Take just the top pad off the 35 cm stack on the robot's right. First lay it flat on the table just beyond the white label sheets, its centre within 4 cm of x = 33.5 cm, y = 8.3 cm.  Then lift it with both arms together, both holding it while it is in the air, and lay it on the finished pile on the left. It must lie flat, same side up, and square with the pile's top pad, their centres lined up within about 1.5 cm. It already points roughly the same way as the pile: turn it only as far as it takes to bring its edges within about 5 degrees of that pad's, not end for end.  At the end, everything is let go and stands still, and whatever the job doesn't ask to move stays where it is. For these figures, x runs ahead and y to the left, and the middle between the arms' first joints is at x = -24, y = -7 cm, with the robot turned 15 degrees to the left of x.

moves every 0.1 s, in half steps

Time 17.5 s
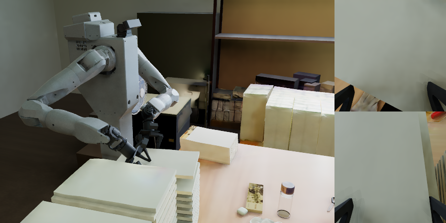C520 R476678558572569499483517403091e337633601 L476682608505568427405481475090e500660752

R536478655526486490500 L483432519484516508500
R534476639527482488500 L479432501484512508500
R537472640527482488500e498500501 L482432502484512508500
R538474650526484490500e499496498 L481426513482514509500e541466525
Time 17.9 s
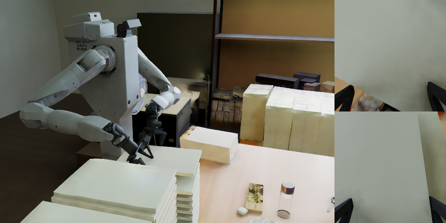C520 R479678566572569496478517404091e337636604 L480682616503570428404481478090e504658759

R533474643524480491500 L476428505482514509500e540464517
R535476647528480490500 L485430506483514506500
R539476652529484492500e508504497 L486426509481514507500
R535474641528482490500e505490490 L475430503482512509500
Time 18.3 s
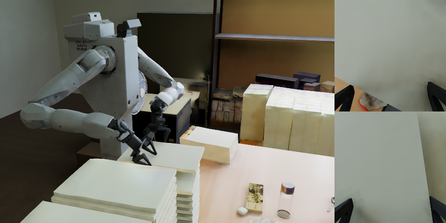C520 R482678576572570494475518405091e338636603 L485681625500571430404481481090e510653768

R534472645528478490500 L481434505482512509500
R539472652524482491500 L480430509482514509500e536460527
R535474641526482490500 L475432501482514509500e535458515
R540466643527480488500e514488480 L484430502482514509500
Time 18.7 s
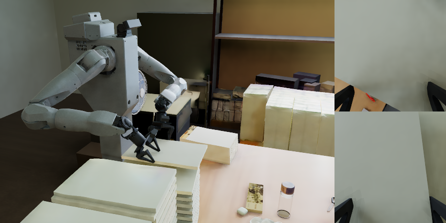C520 R485678584571570493473518405091e339637602 L490681634498572431403481483090e515648777

R541468647526482490500e521482471 L485426506480514509500
R532472639525478493500 L473434497482512509500
R539464641526478488500 L478436499482512509500
R541470647526484490500e531506485 L480432503482516509500e528458524
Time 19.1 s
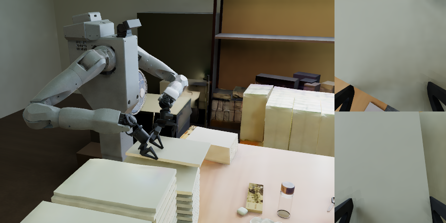C520 R489679592570571491471517406091e343635598 L495681641497573432403481484090e518644785

R535470636528482490500e525496480 L473432495482514509500e529456515
R538462639527478488500 L481430494480512509500
R545462641523482487500 L480426499478514510500
R536464634526480488500 L468436493480514509500
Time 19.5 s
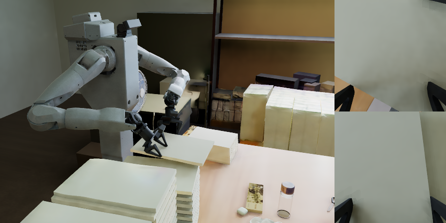C520 R494679601570571490470517406092e349637596 L502680650495574433403481486090e521637793

R541460636527480488500 L473438495482514509500
R547466640526482490500 L473436497480516509500e520460518
R557468656528482490500 L483438511481518511500e521452533
R546460637527480486500 L475434490480514509500
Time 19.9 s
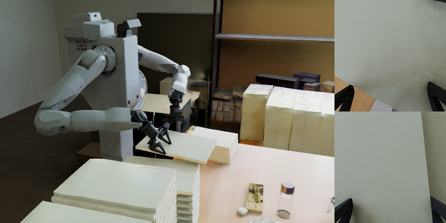C520 R500680610569571490469517407092e356643597 L509680658494575434403481487091e523631802

R549456633527480486500e545536507 L474432486480514509500
R551466639524482489500e555544512 L471436491481518511500
R559468655527480488500 L481440505481518511500
R547462634529480487500 L468436482480516509500
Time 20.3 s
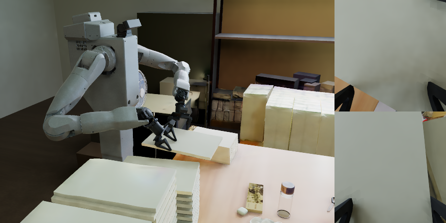C520 R507680618570571489468517407092e365650599 L517680667494576436402482488091e523626809

R548464631529480487500 L466438478480516509500
R550474637526480490500e560546525 L466440483479518512500
R563482654528478490500e573556535 L477450496480518514500
R547474634529478487500 L461446476479516512500
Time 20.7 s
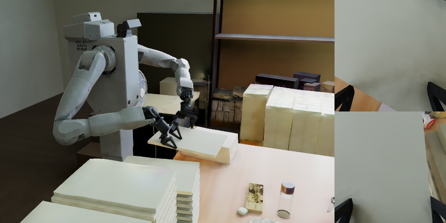C520 R514681627569571488467517407092e374657603 L525682675493578438402482489091e522622816

R546474630529478487500 L461446470478518510500
R532476616526480490500 L444442457476518511500
R541488630528478490500 L453454466477518513500
R547498640528478490500e552538536 L462464471477518513500
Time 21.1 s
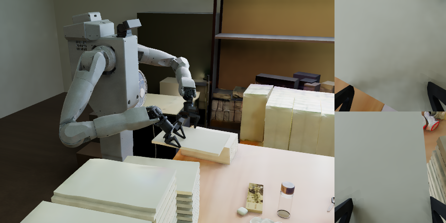C520 R519684631570570487467516407092e379662607 L530684680493579439402483490091e521620819

R541496634528478490500e545530528 L455460465477518513500
R543496633528480490500 L456464463476518511500
R548504631526482488500 L462472461476520509500
R542502627528482490500 L454468457476518511500e498518490
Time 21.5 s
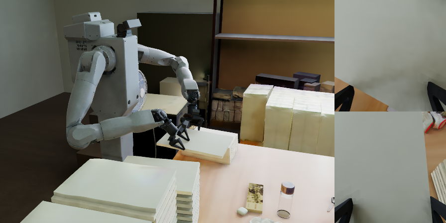C520 R525690638570570487466516407092e386667611 L536690687493580440402484490091e520619822

R539508629528480490500 L453476458479518512500e494526489
R544514625524480491500 L456486455476518511500
R539516624525480493500 L447492455478518515500
R537518623524482491500e527538561 L451492454477518513500
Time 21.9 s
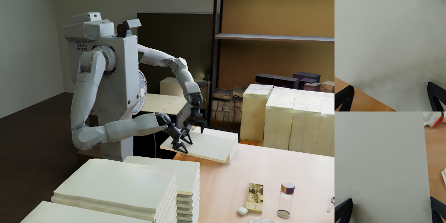C520 R530699644570571487466517407092e390671617 L541699692493581442402484490091e518622824

R540522620524482489500e525538563 L454496451478518510500
R540520620524484489500 L452498450481518511500e492536479
R535526617524484491500 L454502444480516509500e492542477
R536532610521484492500 L451512443478516510500
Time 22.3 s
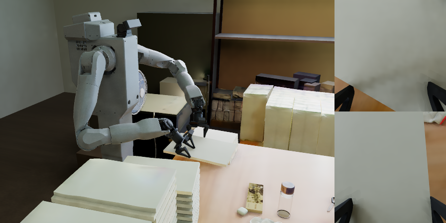C520 R534709649570570487466517408092e393676625 L546709697493582443402485490091e516626824

R536532608521484492500 L445516443479518512500
R539526605520484491500e523526558 L453510441478518510500
R542522597519486489500e523526558 L453510436478516510500e493540469
R540526598519488489500 L453512436480516509500e492544467
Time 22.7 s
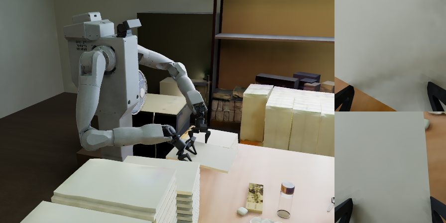C520 R538721653571570487466518408092e395679631 L550720701493583444401485491091e514631822

R535536602518486491500 L451522437480514509500
R533544603516486492500 L447530436481516511500
R538532597517486489500 L453520430480516509500
R543528595517488489500 L453518425480516509500
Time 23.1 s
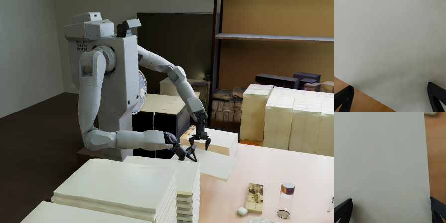C520 R539736657570571488466518408092e398681636 L551735705492584446402484490091e512637819

R547526593517488487500e536516551 L454520421477516508500e489548453
R548522595517488487500 L453520419477516508500e485550454
R542530597516486490500 L449524419477514508500
R539536601516486492500 L442532419479516512500
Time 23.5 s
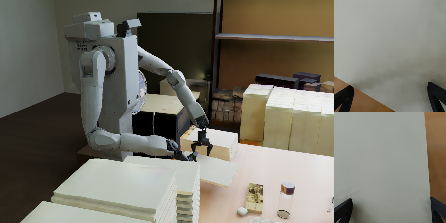C520 R542749660570570488466518408092e402682642 L554748707493585447402485490091e510643814

R542530597516486490500 L447528415478516510500
R549526597515486488500 L452524409477516508500
R552524596514486486500 L451526407477516508500
R550502595514488486500e536508551 L446506405477516508500e485538448
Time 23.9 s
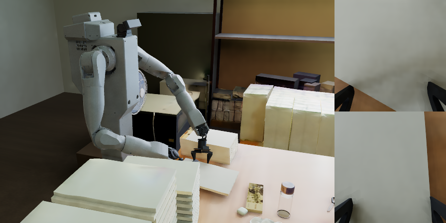C520 R543763662570570488466518408092e407684646 L556762710492585449401485491091e508649807

R544486590515488488500e527508543 L444488401477514508500e487532458
R541482589515486488500 L443480397476514509500
R538484591517486487500 L437482398476516511500
R541478587515486488500 L444476393474514510500
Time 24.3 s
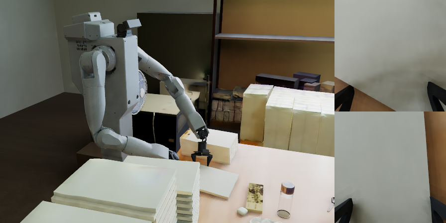C520 R543768662570570487466517408092e409684650 L556767710492586449401485491091e506652804

R543472589515486488500 L444472395474514510500
R544472590515486488500 L445470397476514509500
R536480587513486489500 L441476404477514508500
R527488584512488493500 L439484416481514507500
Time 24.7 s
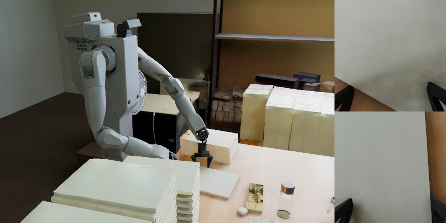C520 R544770662570570486466516408092e410684651 L556770710493586449401486490091e506654802

R517494564508490497500 L446490435487512505500
R510500550504492500500 L455490448489510504500
R506502540504494500500 L463490456491508503500
R501504532503496501500 L468490460492506503500
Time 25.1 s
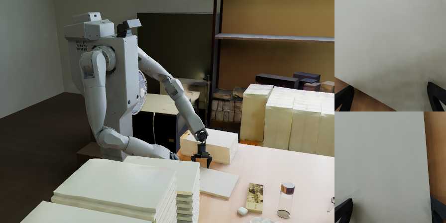C520 R544770662570569485466515407091e411684651 L556771710495586450401488490091e505654802

R498506524503496503500 L471492468492506503500
R499508520501496504500 L474494475495506504500
R497508516 L477496479495506504500
R496508512500498504500e499504513 L479498482497504503500e491510499
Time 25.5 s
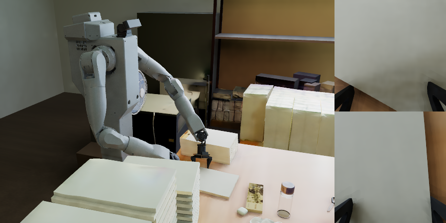C520 R544770662570570485465514407091e411684651 L556771710495586450401489490090e505654802

R493512509e499504513 L480500486e491510499
R492512507500500504500 L481502490498504501500
R490514502 L485502495
R492514501 L485502495
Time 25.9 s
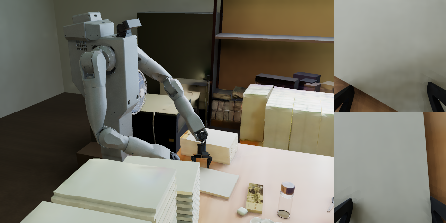C520 R545770662570570485465514407091e411684652 L556771710496586450401489490090e504655802

R492514501 L486502490
R492514501 L483502487
R492514501 L483502489
R490514502 L483502489
R492514501 L483502489
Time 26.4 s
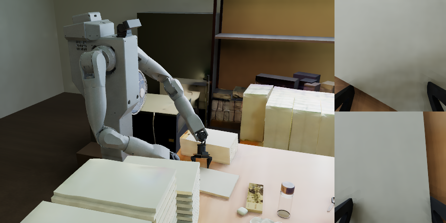C520 R545770662570570485465514407091e411684652 L556771710495586449401489490090e504655802

R492514501 L485502493
R491514499 L487502494
R492512501 L488502496
R496500495502500499500 L495496498500502506500
R500488487505500496500 L500490500499500509500
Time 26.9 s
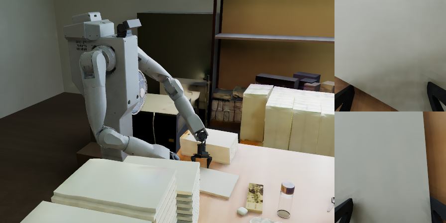C520 R544770662570570485465515407090e411684652 L555771711493586449401487491090e504655802

R500488494 L501490497498500507500
R494490500502486506500 L513484495
R491490505502474512500 L520480497496496500500
R489486500503468514500 L523476500495494498500
